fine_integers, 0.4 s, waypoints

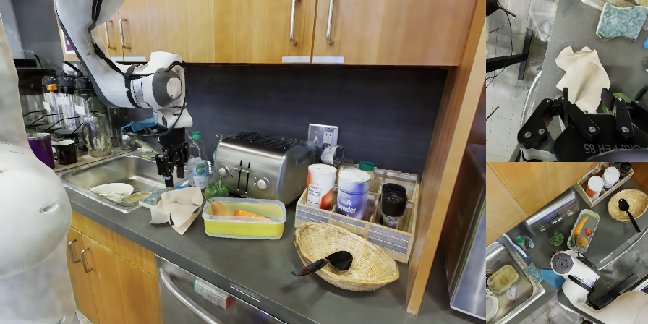R 435 180 140, 0 -1 -100, 95 30 0, 63. Camera -77 -377 455, 80 50 -33, 54 -84 2
43520,17969,14028,18527,25304,-75,6339

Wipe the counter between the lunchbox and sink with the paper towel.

43439,17710,7272,18534,25389,-75,6378
